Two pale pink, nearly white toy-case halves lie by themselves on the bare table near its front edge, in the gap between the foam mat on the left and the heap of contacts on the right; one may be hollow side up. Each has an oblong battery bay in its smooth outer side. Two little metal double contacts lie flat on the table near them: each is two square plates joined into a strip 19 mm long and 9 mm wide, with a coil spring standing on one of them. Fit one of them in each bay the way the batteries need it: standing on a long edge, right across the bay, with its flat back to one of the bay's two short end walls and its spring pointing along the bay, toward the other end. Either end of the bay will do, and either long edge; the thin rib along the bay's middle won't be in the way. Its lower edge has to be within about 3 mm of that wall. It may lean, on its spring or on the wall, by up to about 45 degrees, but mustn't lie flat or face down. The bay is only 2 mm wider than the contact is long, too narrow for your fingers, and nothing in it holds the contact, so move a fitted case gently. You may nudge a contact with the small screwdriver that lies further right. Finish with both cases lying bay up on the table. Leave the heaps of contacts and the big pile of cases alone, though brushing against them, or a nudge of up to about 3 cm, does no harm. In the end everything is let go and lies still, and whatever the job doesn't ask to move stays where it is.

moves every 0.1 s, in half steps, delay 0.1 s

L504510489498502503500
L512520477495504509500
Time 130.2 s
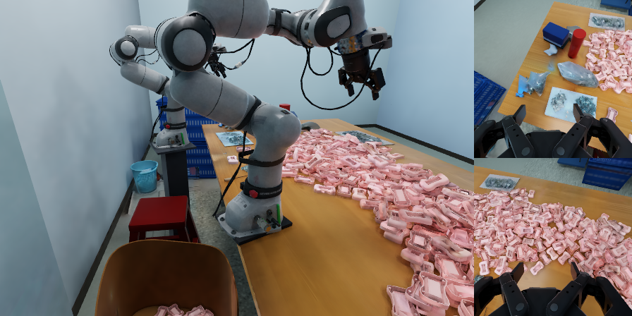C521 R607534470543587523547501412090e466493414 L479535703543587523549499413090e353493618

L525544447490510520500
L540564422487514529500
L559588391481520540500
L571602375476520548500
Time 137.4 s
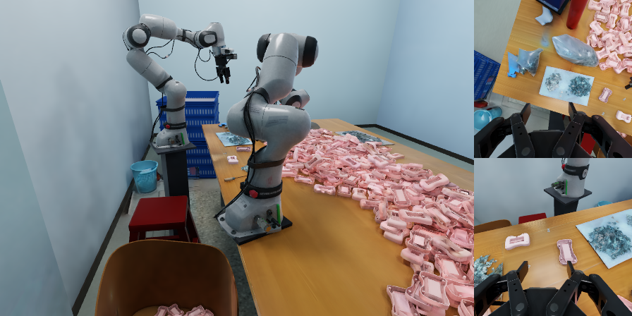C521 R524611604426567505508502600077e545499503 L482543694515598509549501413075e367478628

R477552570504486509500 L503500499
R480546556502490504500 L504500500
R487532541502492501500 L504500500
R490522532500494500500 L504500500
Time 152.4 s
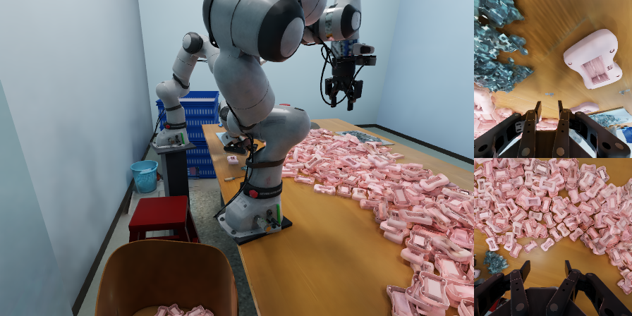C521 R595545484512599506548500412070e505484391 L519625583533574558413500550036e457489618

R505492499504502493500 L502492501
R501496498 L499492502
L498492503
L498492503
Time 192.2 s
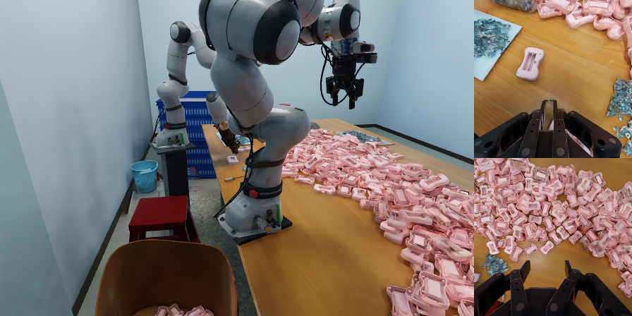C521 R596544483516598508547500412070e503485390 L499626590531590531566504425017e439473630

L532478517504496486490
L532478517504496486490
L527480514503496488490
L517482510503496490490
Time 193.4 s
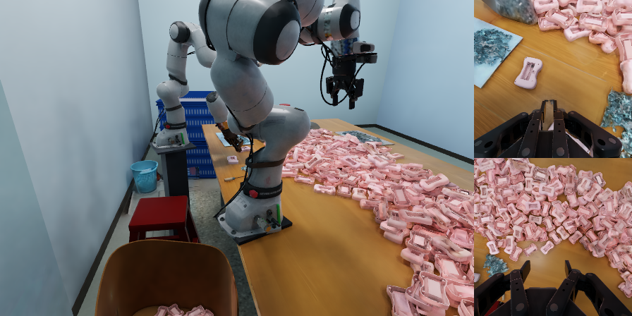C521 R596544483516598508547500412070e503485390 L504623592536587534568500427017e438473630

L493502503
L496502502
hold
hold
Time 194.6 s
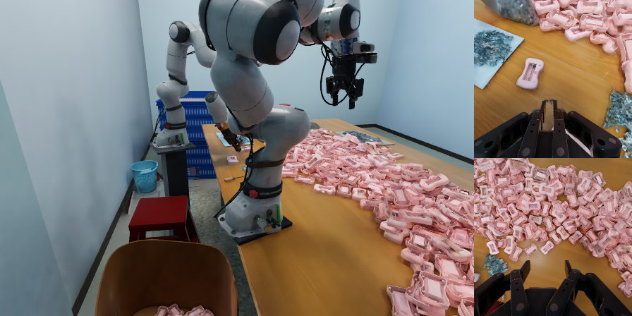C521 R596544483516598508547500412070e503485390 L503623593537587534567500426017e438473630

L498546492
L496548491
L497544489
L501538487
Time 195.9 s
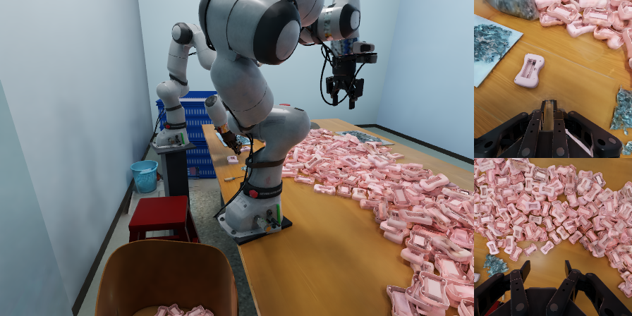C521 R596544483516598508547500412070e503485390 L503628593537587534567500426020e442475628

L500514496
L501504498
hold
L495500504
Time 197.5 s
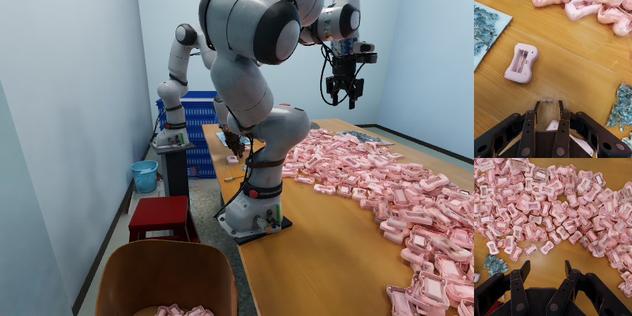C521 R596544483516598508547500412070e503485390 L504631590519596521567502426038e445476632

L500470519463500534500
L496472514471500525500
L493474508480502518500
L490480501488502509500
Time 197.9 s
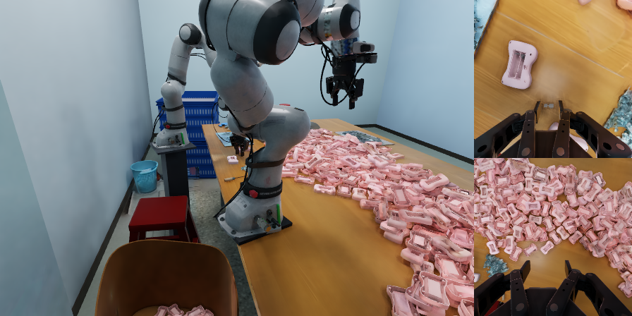C521 R596544483516598508547500412070e503485390 L505630593503600505568502426038e446475639

L489486498492500505500
L489492498
L489496498
L492498498
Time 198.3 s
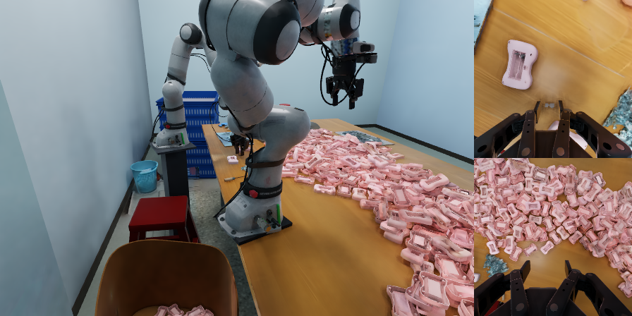C521 R596544483516598508547500412070e503485390 L505629593500600502567501426038e447475640

L494502499
L495502497
L497502498
hold
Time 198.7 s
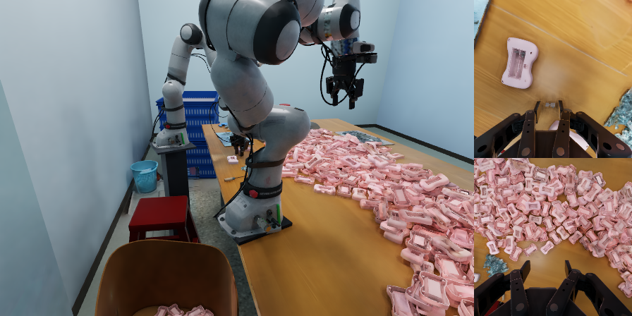C521 R596544483516598508547500412070e503485390 L504630593499600501567501426038e447475640

L500496500
L502494501
L502492501
L501492503
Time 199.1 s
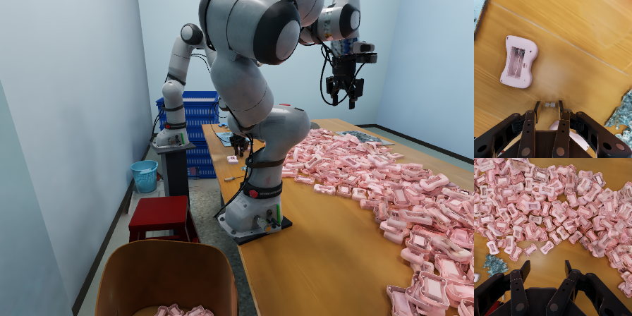C521 R596544483516598508547500412070e503485390 L504631593499600501567501426038e448476641

L499494502
L498494503
L498494503
L498494503
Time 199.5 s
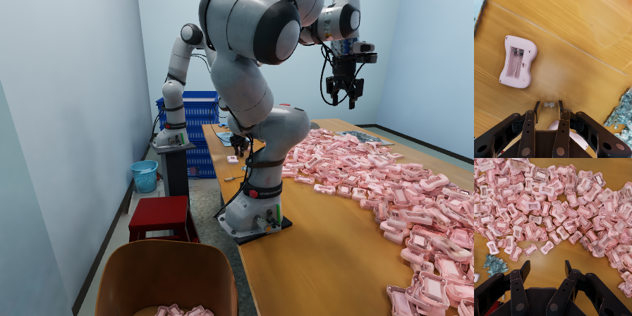C521 R596544483516598508547500412070e503485390 L504631592500600501568501426038e448476641

L500494504
L500494504
L500494504
L498494503
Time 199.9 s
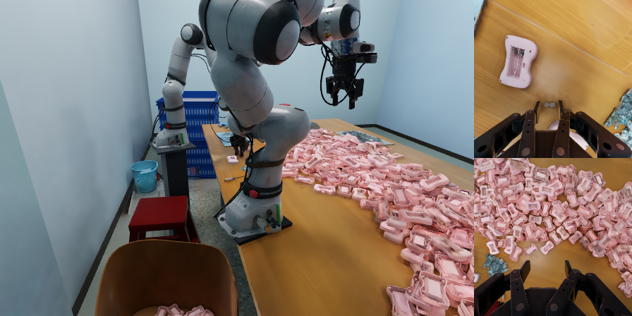C521 R596544483516598508547500412070e503485390 L504631593499600500568501426038e448476641

L499494502
hold
hold
hold
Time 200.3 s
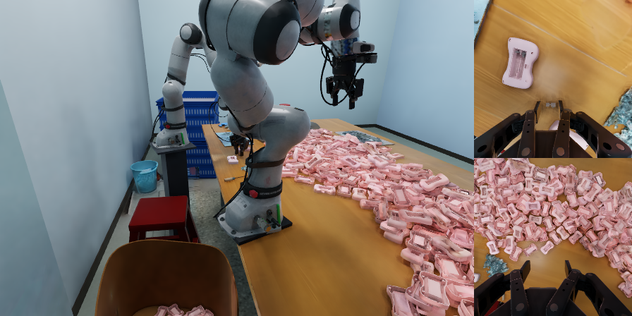C521 R596544483516598508547500412070e503485390 L504630593500600501568500426038e446475641

hold
hold
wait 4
L500502500502500501462
L500502500502500501462
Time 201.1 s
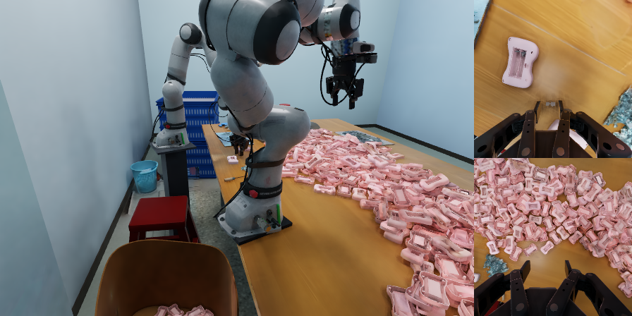C521 R596544483516598508547500412070e503485390 L504630593500600501568500426038e446475640

L500502500502500501463
L500502500502500501477
L500502500502500501483
L500502500502500501483
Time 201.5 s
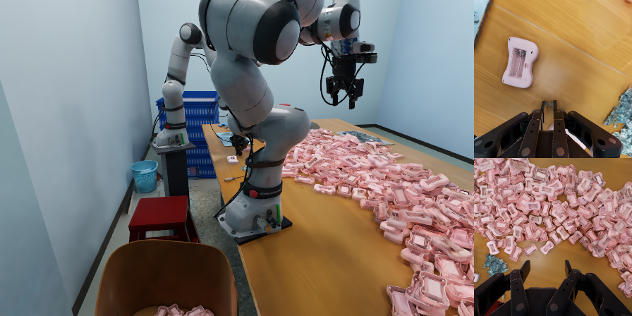C521 R596544483516598508547500412070e503485390 L504630593500600501568500426017e446475640

L500502500502500501483
hold
hold
hold
hold
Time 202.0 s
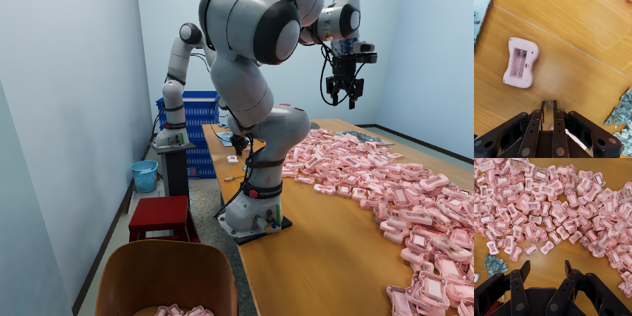C521 R596544483516598508547500412070e503485390 L504630593500600501567501426017e446475640

L501496498
L501492498
L502478497
L502464497
L498448487498498499490
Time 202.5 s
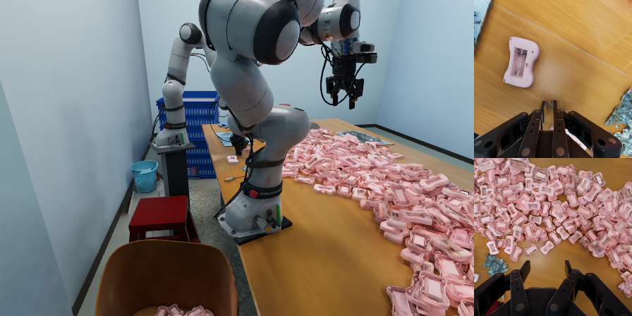C521 R596544483516598508547500412070e503485390 L503629593499600502568502426017e446475640

L494438482499496497490
L482440468500490496490
L471448455500486496490
L463466441500480496490
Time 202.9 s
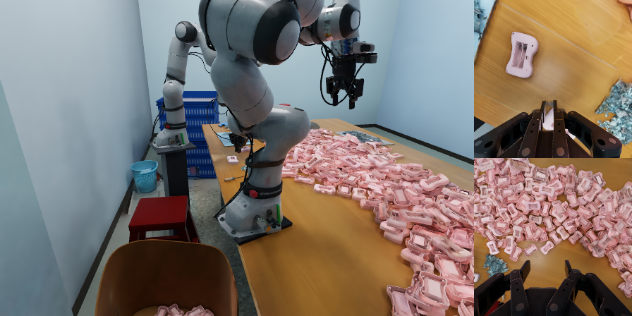C521 R596544483516598508547500412070e503485390 L502623588498600501569502428017e441472639

L455482431500476496490
L460498439499478497490
L467508450499480497490
L483514471499486497490
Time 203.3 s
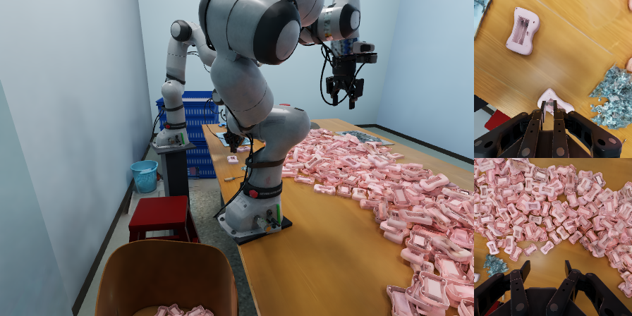C521 R596544483516598508547500412070e503485390 L494621577499600501576502436017e438471636

L495518485499490497490
L503520495498494499490
L507520497
L509518496
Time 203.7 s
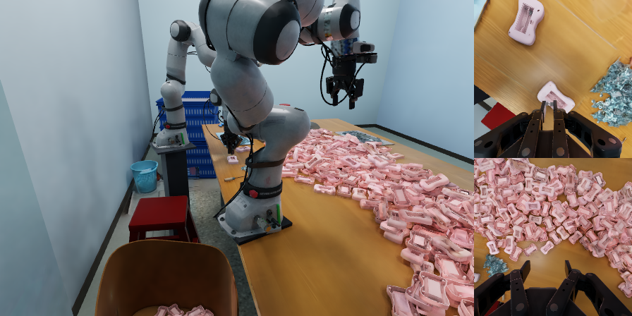C521 R596544483516598508547500412070e503485390 L493622576499600502578502438017e438472635

L509514493
L510512492
L511510490
L511508490
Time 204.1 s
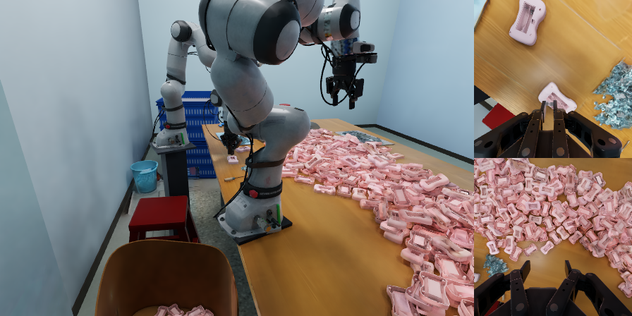C521 R596544483516598508547500412070e503485390 L493623577498600503579503438017e439472635

L508508491
L506506494
L503504495
L504500498
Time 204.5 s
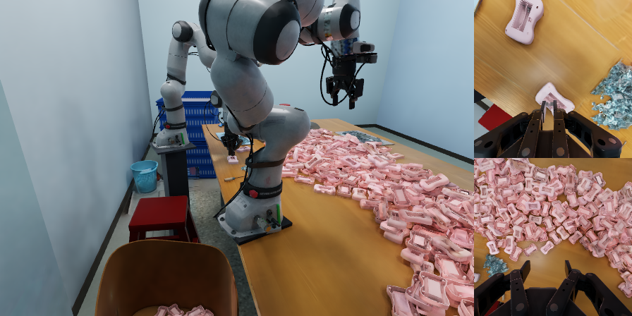C521 R596544483516598508547500412070e503485390 L494624576499600501579501439017e440473635

hold
hold
hold
hold
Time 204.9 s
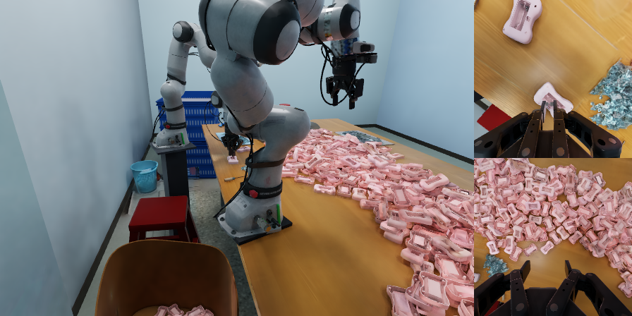C521 R596544483516598508547500412070e503485390 L494624575499600501579501439017e441473635

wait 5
L499500502
hold
L501502503
L501504503
L501506503
L501508503
L499510502
L498512499
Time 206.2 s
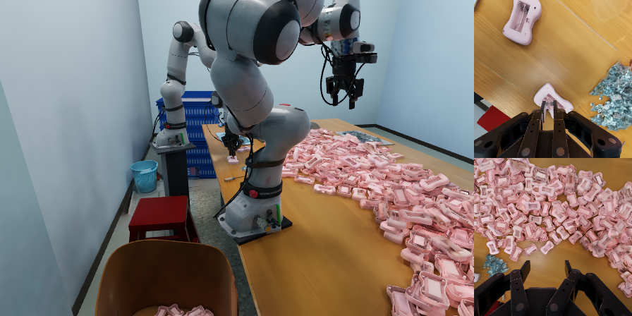C521 R596544483516598508547500412070e503485390 L494624576500600501579501439017e441473635

L498514499500494500490
L497516498499490502490
L498514499499476502490
L498514499497464501490
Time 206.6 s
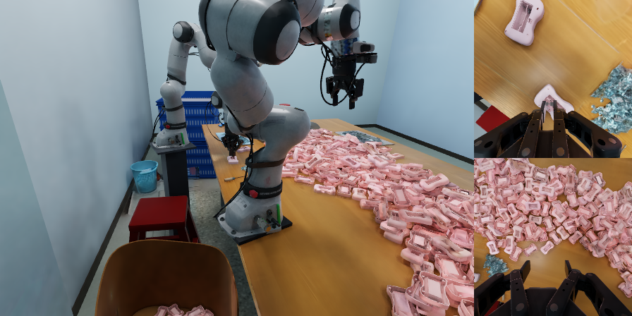C521 R596544483516598508547500412070e503485390 L494625576500600502582501442017e441473634

L500512500497448501490
L498510499497436501490
L497508501497428501490
L496508500496424502490
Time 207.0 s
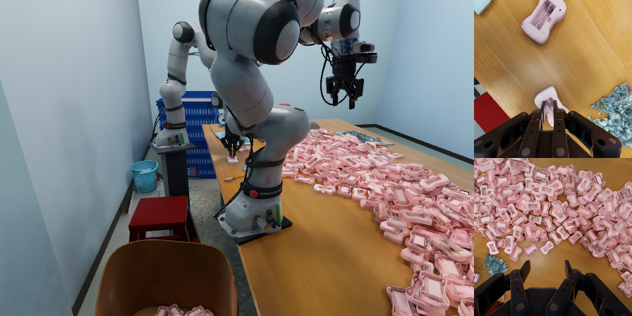C521 R596544483516598508547500412070e503485390 L495626577500600503595501468017e441473634

L496506500495428501490
L495504501495432501490
L495504504495444501490
L492502505497456501490
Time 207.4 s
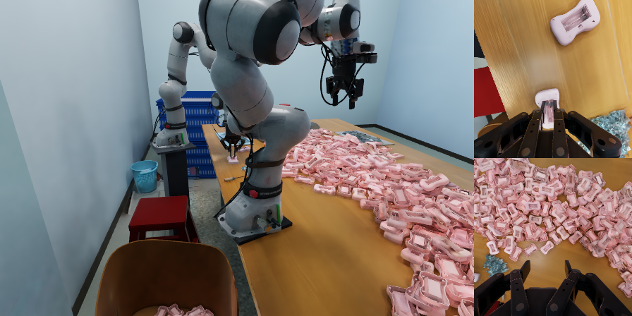C521 R596544483516598508547500412070e503485390 L495626577500600502600500498017e441473633

L492502505497468501490
L491500504497478501490
L492500502497486501490
L490500501496490502490
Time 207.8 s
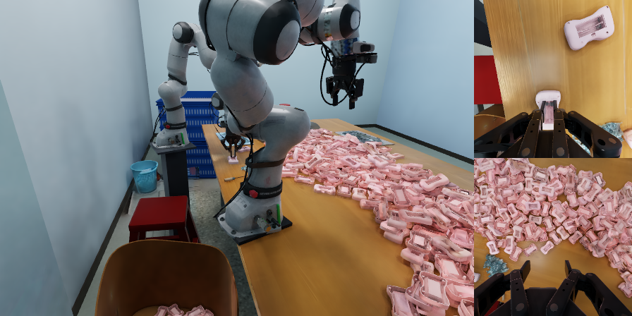C521 R596544483516598508547500412070e503485390 L495626578500600502599500513017e441474632

L490500501495494501490
L490500501496494500490
L492500502
L491498504
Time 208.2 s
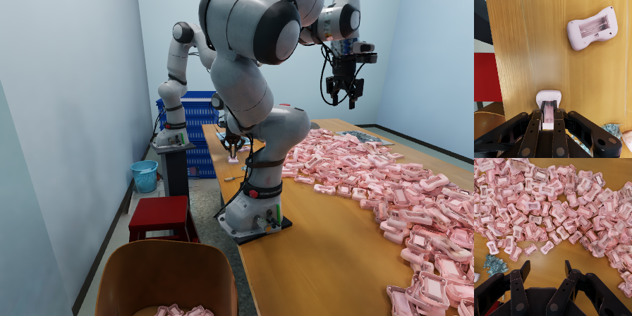C521 R596544483516598508547500412070e503485390 L495627578499600501599500516017e441474632

L495496504
L495496504
L498496503
L498496503
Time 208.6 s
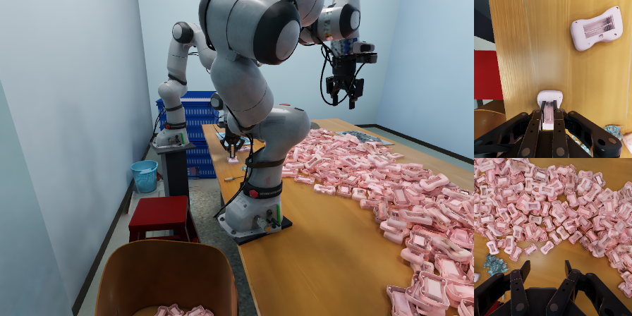C521 R596544483516598508547500412070e503485390 L494627578499600500599501517017e441473632

L501496503
L502496501
L503496499
hold
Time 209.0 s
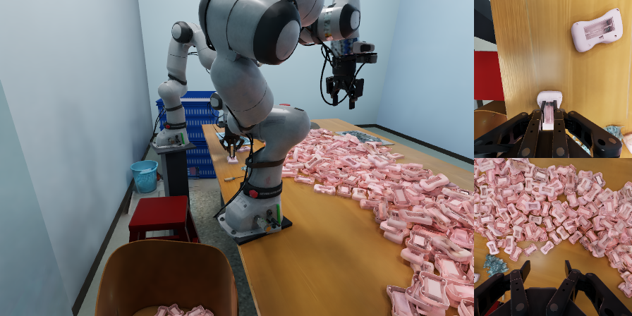C521 R596544483516598508547500412070e503485390 L494626578500600500599500517017e440473632

hold
hold
hold
hold
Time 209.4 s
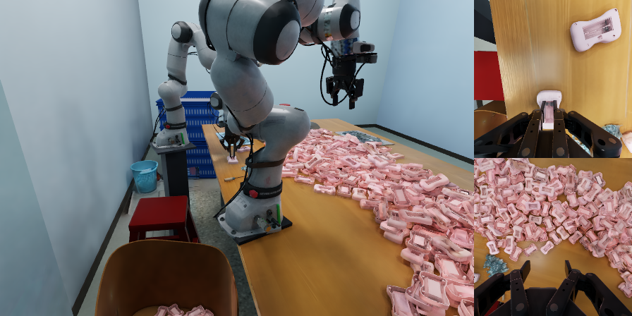C521 R596544483516598508547500412070e503485390 L494626578500600500599500516017e440473632

L502500501501500503514
L502500501501500503505
L502500501502500501505
hold
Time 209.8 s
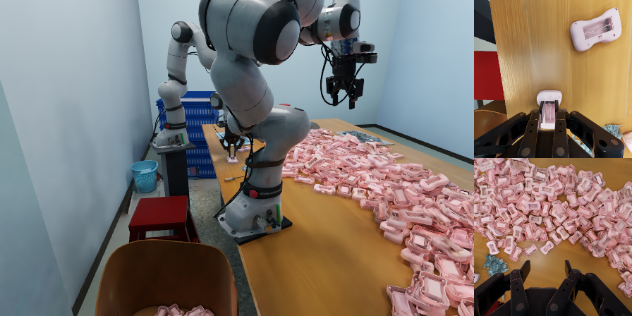C521 R596544483516598508547500412070e503485390 L494626578500600500599500516023e440473632

hold
hold
hold
hold
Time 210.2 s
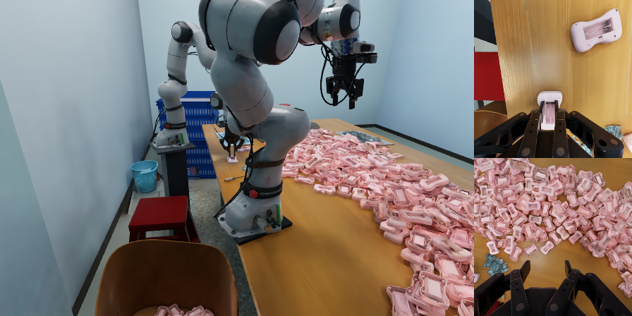C521 R596544483516598508547500412070e503485390 L494626578499600500599501516022e440473632

hold
hold
hold
hold
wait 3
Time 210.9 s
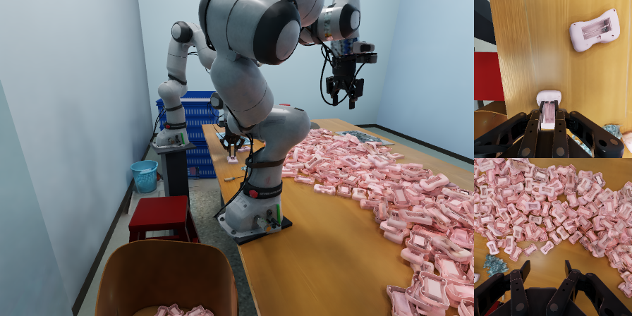C521 R596544483516598508547500412070e503485390 L494626578499600501599501516022e440473632

hold
hold
hold
hold
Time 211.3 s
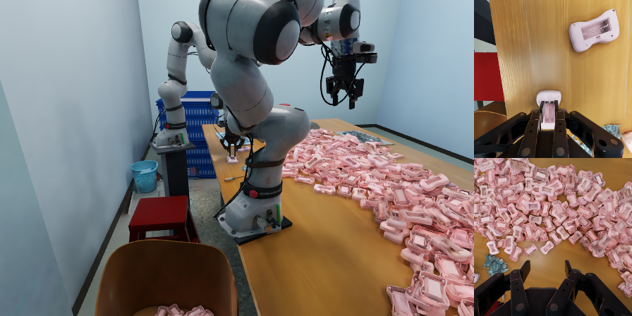C521 R596544483516598508547500412070e503485390 L494626578499600501599500516022e440473632

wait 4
L498496499
L498490499
L500468496
L501446491
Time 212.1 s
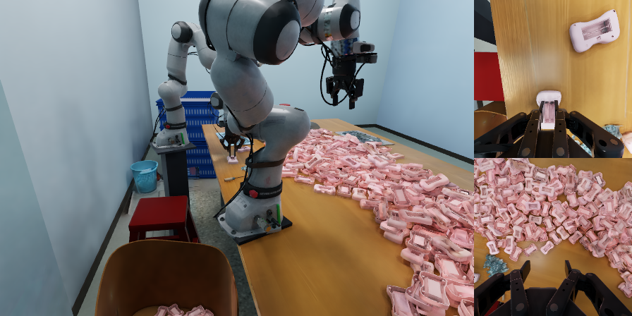C521 R596544483516598508547500412070e503485390 L494626578499600501599500516022e439473632

L501408482497500501515
L498378476497502501515
L498366476498504499528
L499366478498504499517
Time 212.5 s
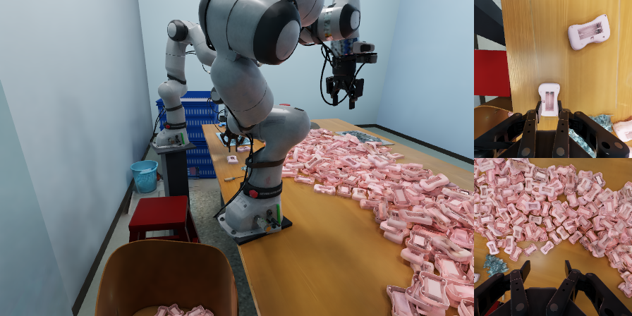C521 R596544483516598508547500412070e503485390 L495616575498600501598501518035e433470633

L498392485498504499513
L497420486496504500500
L493456491495506501500
L492480493495506504500
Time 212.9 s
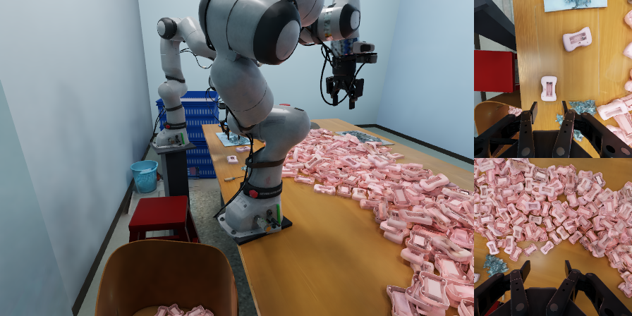C521 R596544483516598508547500412070e503485390 L496600573501600503598499518050e421467635

L491494495495504504500
L491496495495504504500
L492496493495504504500
L492496493495504504500
